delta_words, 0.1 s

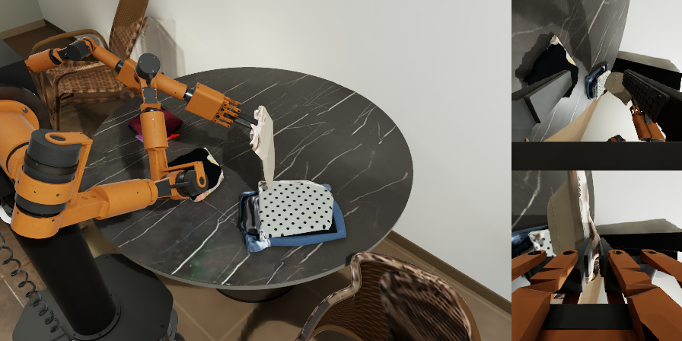R -13 719 982, 87 49 1, 49 -87 -10, 9. L -296 805 1232, 82 52 -24, 55 -83 7, 70. Camera 1053, 0 68 74, 100 0 0

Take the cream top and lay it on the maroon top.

R left 7 away 11 ccw 2 close 9 L right 3 up 7 away 3 tipnear 1 ccw 1 tipleft 1 open 3
